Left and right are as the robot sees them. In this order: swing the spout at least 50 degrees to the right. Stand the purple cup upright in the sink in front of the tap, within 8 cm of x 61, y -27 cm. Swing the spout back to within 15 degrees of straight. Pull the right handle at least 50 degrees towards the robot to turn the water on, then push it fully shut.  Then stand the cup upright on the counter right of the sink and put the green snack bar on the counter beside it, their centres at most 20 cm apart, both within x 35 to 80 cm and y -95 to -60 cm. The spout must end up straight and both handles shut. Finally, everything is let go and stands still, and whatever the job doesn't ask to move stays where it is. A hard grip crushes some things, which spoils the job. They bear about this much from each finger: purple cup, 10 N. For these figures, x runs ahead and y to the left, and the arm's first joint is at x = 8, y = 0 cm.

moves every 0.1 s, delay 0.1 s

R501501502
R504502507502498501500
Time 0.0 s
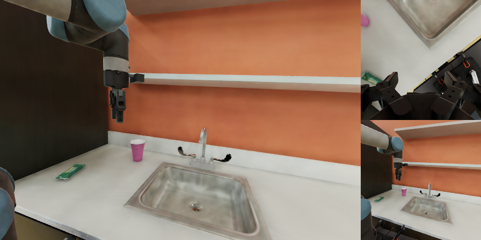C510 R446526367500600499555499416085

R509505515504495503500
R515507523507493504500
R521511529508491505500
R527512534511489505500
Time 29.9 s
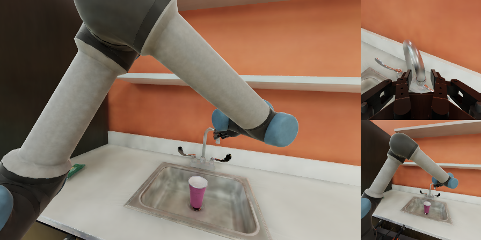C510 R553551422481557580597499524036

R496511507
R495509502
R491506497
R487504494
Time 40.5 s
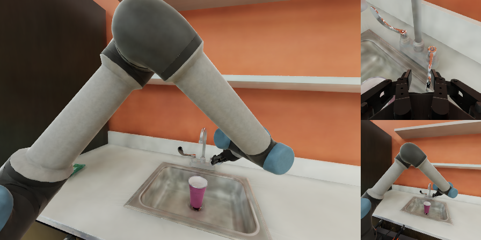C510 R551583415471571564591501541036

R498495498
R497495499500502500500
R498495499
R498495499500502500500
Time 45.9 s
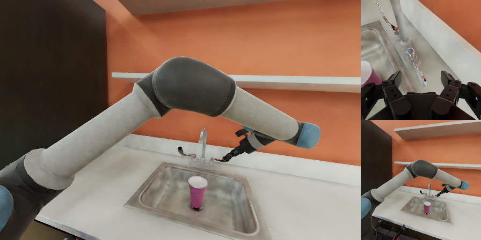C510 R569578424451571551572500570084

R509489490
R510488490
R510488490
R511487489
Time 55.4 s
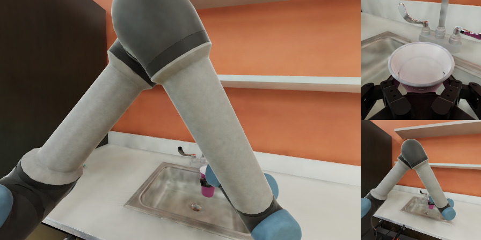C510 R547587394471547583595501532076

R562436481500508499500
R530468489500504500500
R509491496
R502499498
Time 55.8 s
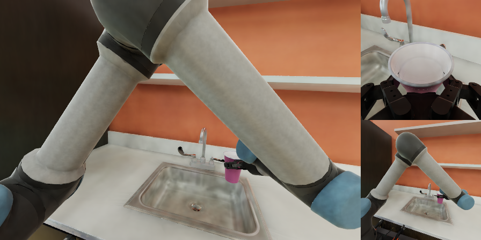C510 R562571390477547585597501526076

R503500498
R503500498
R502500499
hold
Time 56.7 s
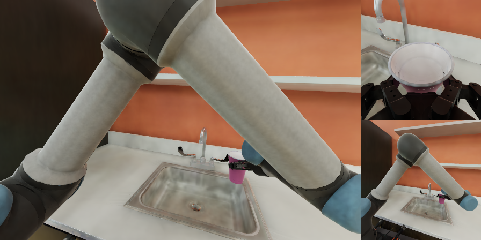C510 R573571387481547586598500521076

R606510467500514500500
R606513461501514500500
R596513460501513500500
R576512465500511500500
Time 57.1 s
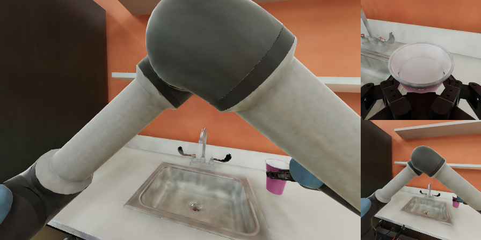C510 R611574373496547588600500504076

R548510476500507500500
R521506489500503501500
R504504498
R499503501
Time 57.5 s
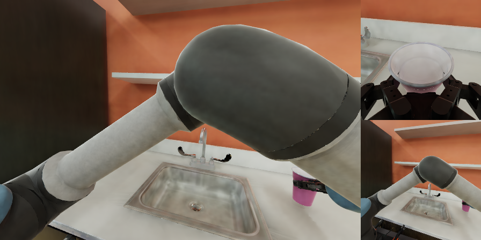C510 R623576367501547588600500498076

R500503501
R500502501
R499503501
R499502500
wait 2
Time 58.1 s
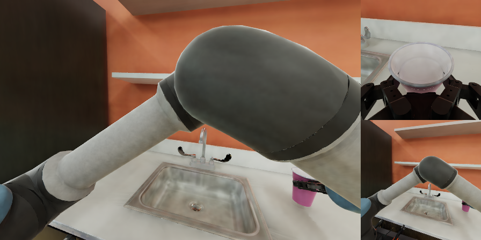C510 R623577367501547588600501498076

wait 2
R500507500
R500513500
R500513500
R500510501
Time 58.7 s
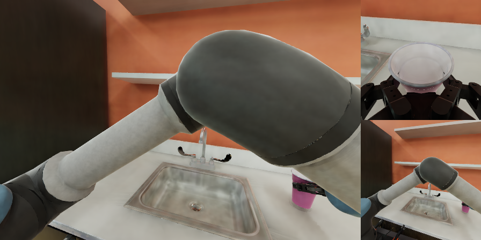C510 R623580367501547588600501498076

R499510500
R499512500
R499512500
R500510500
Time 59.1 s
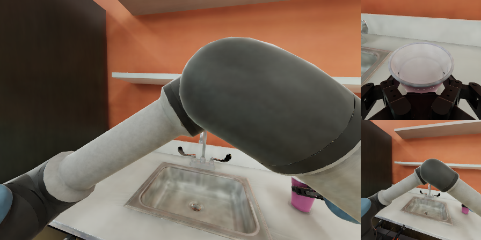C510 R623583367501547588600500498076

R500509500
R500506500500500500509
R500503500500500500509
R499500500500500500509
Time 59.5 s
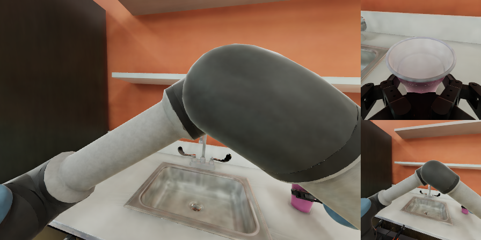C510 R623586367501547588600501498084

R499500500
hold
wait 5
R500497495
R500495489
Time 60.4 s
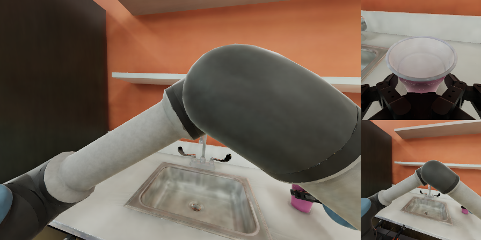C510 R623586367501547588600501498085

R500494484
R500494486
R500492487
R500490487
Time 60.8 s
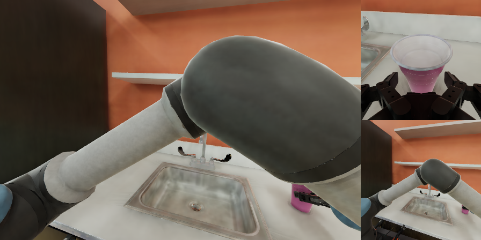C510 R622585362501547588600501498085

R501488485
R501488484
R501491488
R501488490
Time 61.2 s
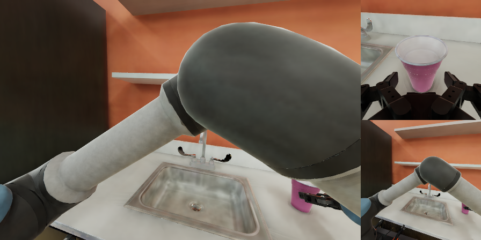C510 R622582358501547588600501498085

R501486492
R501486492
R501485494
R501483495
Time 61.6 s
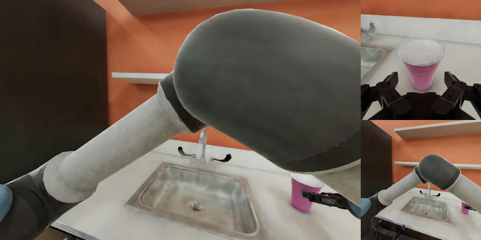C510 R622579356501547588600501498085

R501479496
R501479496
R502479496
R502479495
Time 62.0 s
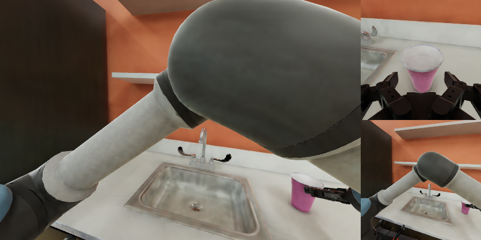C510 R622573355501547588600501498085

R502479495
R501479495
R501484496
R501487497
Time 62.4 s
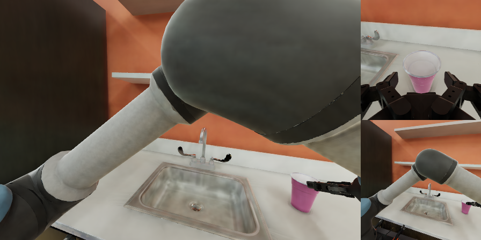C510 R622567354501547588600501498085

R501488497
R501490498
R501493498
R502495498
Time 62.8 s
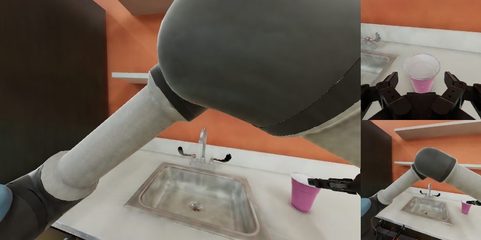C510 R622566353501547588600501498085

R501495498
R501496499
R500498499
hold
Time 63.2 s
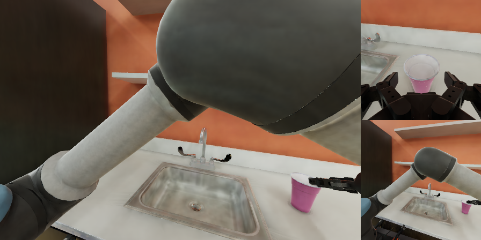C510 R622565353501547588600501498085

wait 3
R493497507499498498500
R471489526497492496500
R439480552494484492500
R403473573491476488500
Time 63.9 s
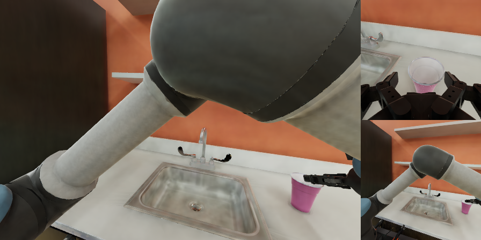C510 R614561361496550586600496507085

R372471582490470484500
R409481554493479489500
R396483548494476488500
R375486543493471487500
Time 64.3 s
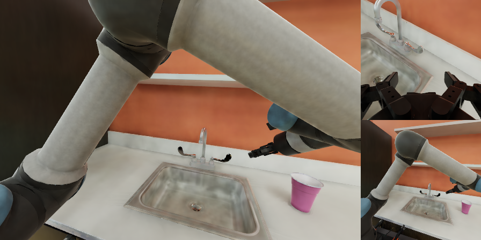C510 R579553383481560577592484536085

R387488538494475488500
R390493525495475489500
R384498516496474489500
R398499513497476491500
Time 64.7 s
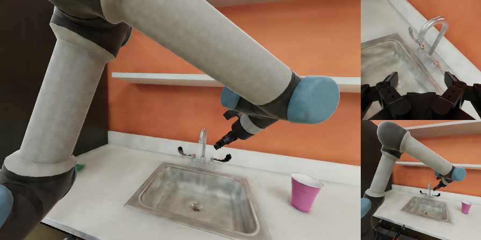C510 R532549395466570562569474567085

R416501504497480492500
R429504499498483493500
R427504497498483494500
R467503498499492498500
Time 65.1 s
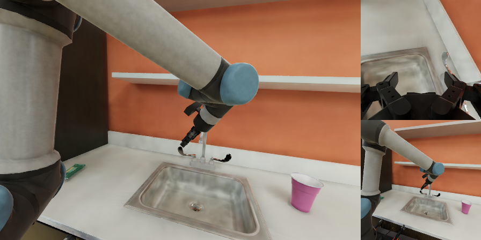C510 R504549396460576551549470582085

R491502500
R498502501
R499502501
R499502501
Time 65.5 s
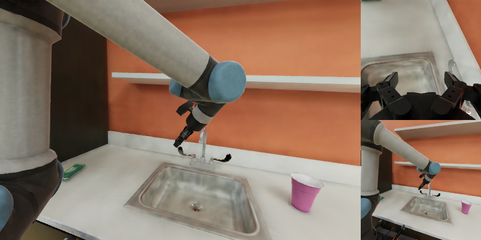C510 R502550396459576550547471583085

R499502501
R499502501
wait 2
R496502503500499499500
R487505508500494497500
R472511516499488495500
R457516522498480493500
R442522528498475490500
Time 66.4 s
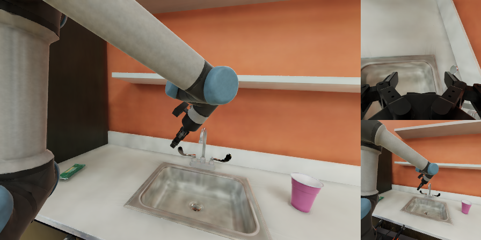C510 R494553400457579544535470589085

R430525530498469488500
R419528530498465486500
R410530527499460485500
R403531522500458484500
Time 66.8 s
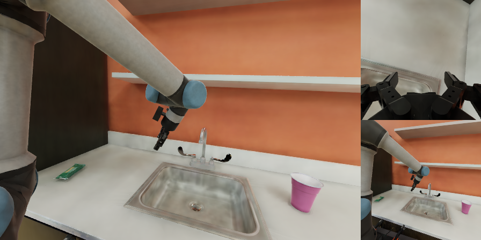C510 R466562412457587523489470595085

R398531517501456484500
R396530510501455484500
R396529503502454484500
R398527496503455484500
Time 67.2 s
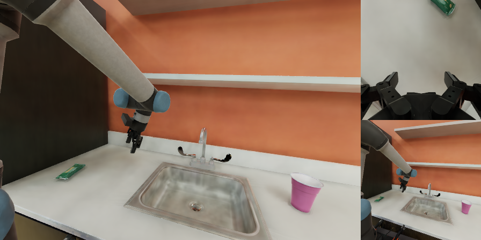C510 R429572417469595502434477572085

R402524490504456485500
R407522485505459486500
R415519481505462488500
R425516479505466489500
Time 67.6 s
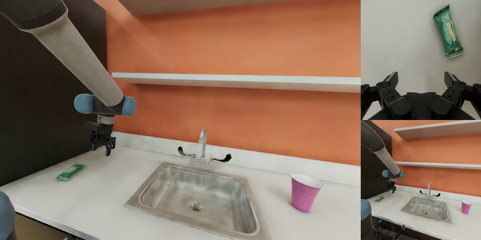C510 R394580413487599497404489527085

R436513479504470490500
R449510480504475492500
R463508484503482494500
R478505489502489497500
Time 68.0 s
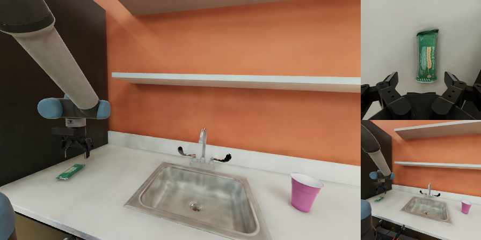C510 R374583407499600500400499493085

R490504494500496499500
R498502497
R500502499
hold
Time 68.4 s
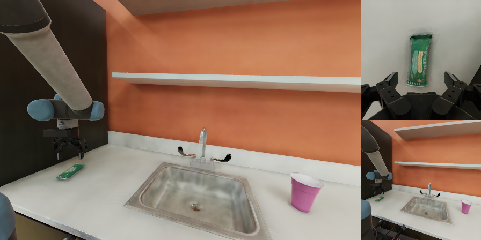C510 R372584405500600500401500490085

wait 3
R502506498500502500500
R503511497500504500500
R503516495500506500500
R503516496500507500500
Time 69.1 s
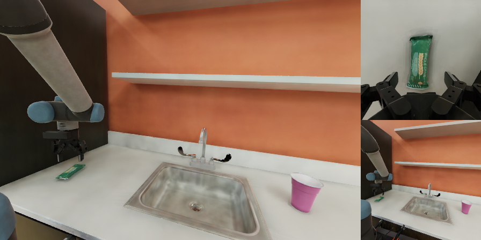C510 R372587405500600500400500494085

R504517495500507499500
R504514496500506499500
R503513497500503500500
R501513498
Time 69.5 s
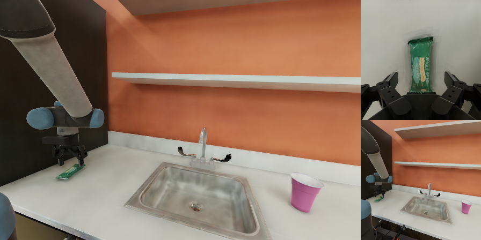C510 R373592403500600500400500501085

R501510499
R501508499
R501507499
R501507499499501500460
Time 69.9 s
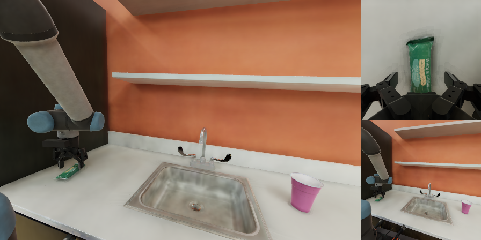C510 R373595403500600500400500500085

R501504499499501500460
R501501500500500500460
R501500500500500500460
R501501500500500500466
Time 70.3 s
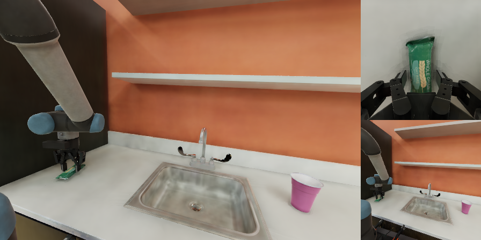C510 R373596403500600500400500501044

R500500499500501500476
R500500500500500500485
R500500500500500500487
R500501499500500500487
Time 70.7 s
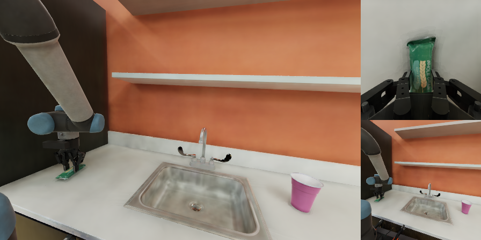C510 R373596403500600500400500501033

R500501499500500500487
hold
hold
hold
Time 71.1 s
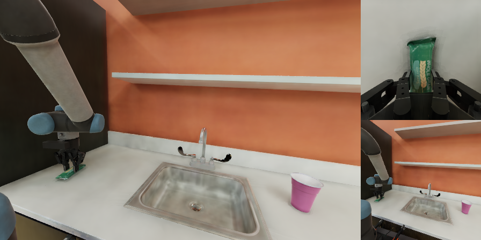C510 R373596403500600500400500501032

hold
R500494499
R500488499
R500483500
R500482501
R500481502
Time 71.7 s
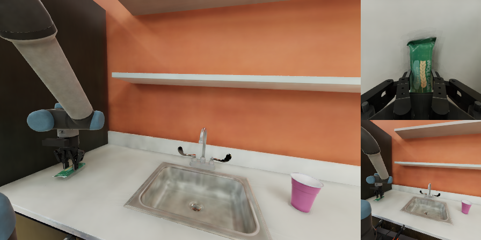C510 R373592403500600499400500501032

R500482502
R500487502
R500493502
R500496502
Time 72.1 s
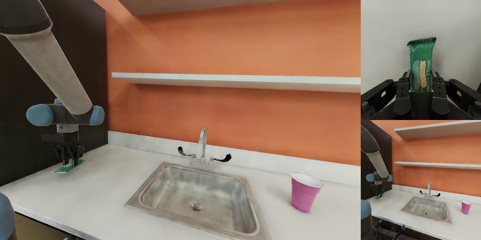C510 R373589403500600499400500501032

R500496502
R500496502
R500496502
R500497502
hold
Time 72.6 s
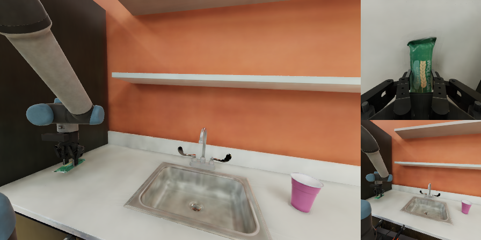C510 R373588403500600500400500501032

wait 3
R504500502500501500490
R515498508500504500490
R532496517500508500490
R551493525500513500490
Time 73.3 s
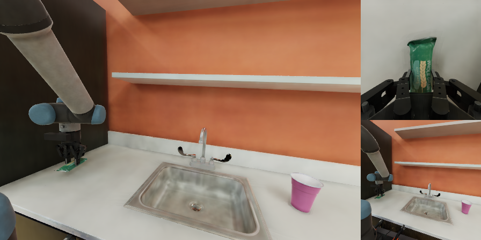C510 R378587406500600500400500505032

R569491530500517500490
R586488531500521500490
R601486529500524500490
R615485523500527500490
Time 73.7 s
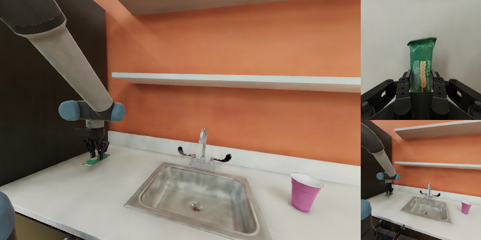C510 R407583416500600500404500529032

R626484514500528500490
R634483502500530500490
R639481489500531500490
R641481475500532500490
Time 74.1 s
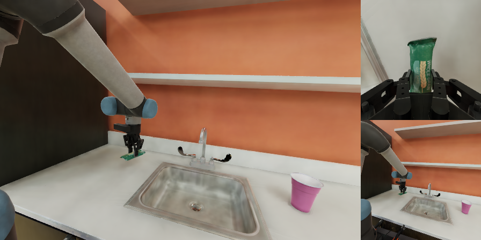C510 R455577418500600500422500562032

R638481461500531500490
R632481448500531500490
R622481437500529500490
R610482430500528500490
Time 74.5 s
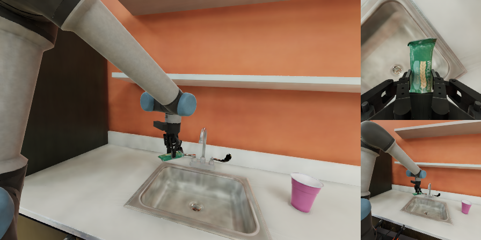C510 R504570400500600500452500587032

R596483427500526500490
R581485428500524500490
R566487433500520500490
R551489442500516500490
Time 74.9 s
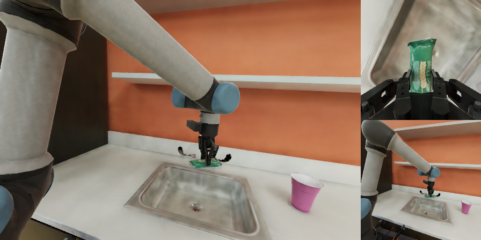C510 R535565374499600500480500598032

R536492456500512500490
R521495473500507500490
R509498488500503500490
R502499497
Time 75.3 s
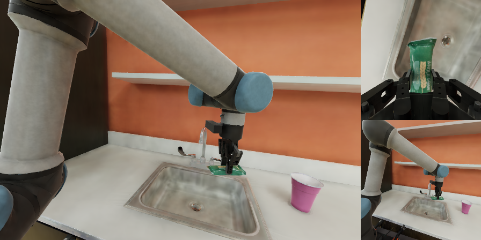C510 R544562362499600500491500600032

hold
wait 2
R509502499500502499490
R533505494500505499490
R567513485500509500490
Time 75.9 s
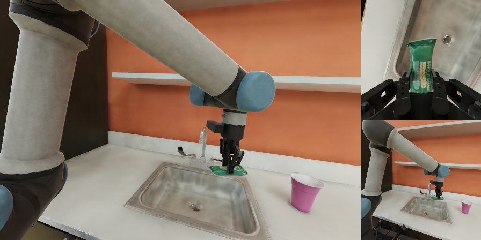C510 R548562361500600500493500600032

R597523473500513501490
R613535460500515501490
R616545448500517500490
R609552440500516501490
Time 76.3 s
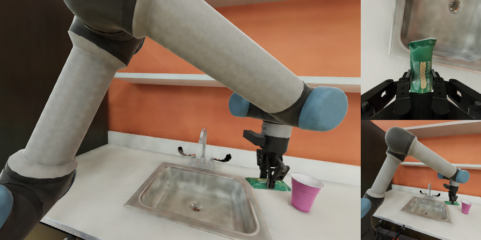C510 R586572348501600500511499599032

R594554439500515501490
R572548447500512501490
R544535464500508501490
R518519483500504501490
